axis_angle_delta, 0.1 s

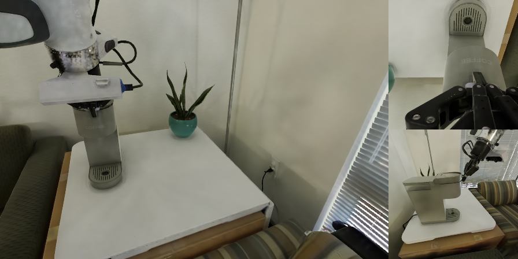R 605 142 281, 31 37 -88, -79 61 -1, 0. Camera 317 -347 503, 76 46 -46, 54 -84 5

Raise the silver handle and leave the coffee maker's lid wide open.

position: -0.2 0.8 3.7; rotation: 0.86 0.41 0.30 0.6
